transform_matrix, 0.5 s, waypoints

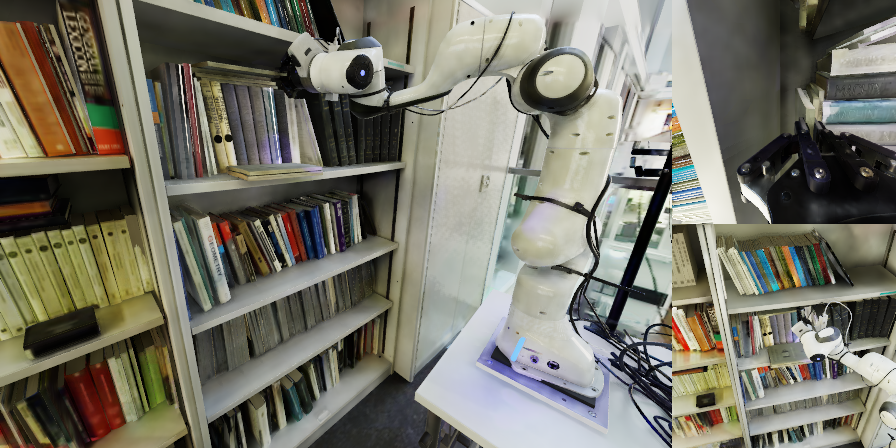R 723 237 726, 99 -6 11, 11 -2 -99, 11. Camera -45 784 567, 65 -69 -32, -72 -69 2
matrix: -0.063 0.111 0.992 0.723 -0.998 -0.016 -0.062 0.237 0.009 -0.994 0.112 0.726; gripper: 0.011

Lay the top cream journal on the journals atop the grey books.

matrix: -0.066 0.104 0.992 0.754 -0.998 -0.013 -0.065 0.239 0.006 -0.994 0.105 0.732; gripper: 0.000
